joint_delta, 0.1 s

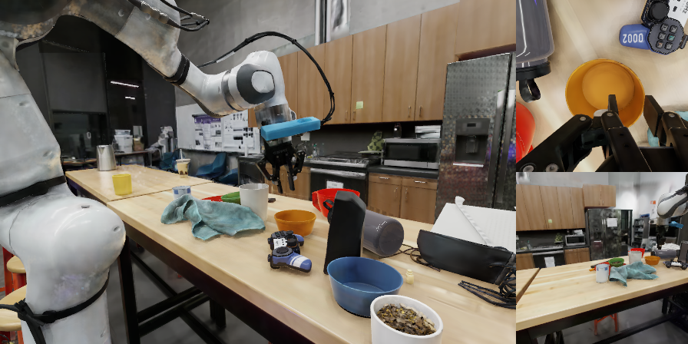R joints -1 -19 -16 -132 -11 122 -58, 462 -173 144, 11 -12 -99, -71 68 -17, 32. Camera -168 -470 295, 84 51 -15, 52 -86 -4

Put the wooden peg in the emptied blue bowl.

R468513447587519411481499
